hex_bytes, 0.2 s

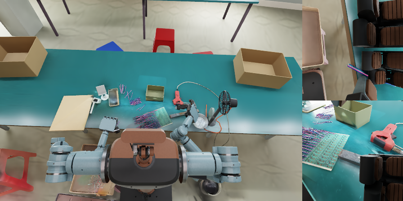R 256 1097 624, -75 58 31, -65 -61 -46, 144, tips -79 -43 124, -125 -203 92, -100 -217 86, -14 -82 62, 5 -92 53. L -268 1216 519, -4 100 -3, -23 2 97, 0, tips -72 88 94, -66 99 99, -38 89 79, -12 82 62, 8 92 53. Camera 1219, 1 85 53, 100 -2 0

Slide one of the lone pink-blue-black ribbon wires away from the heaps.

80080080080080080000880080080080080080080080080080080080080080080080D7ED7FF800800800FFF800800800800800800800800800800800800800800800
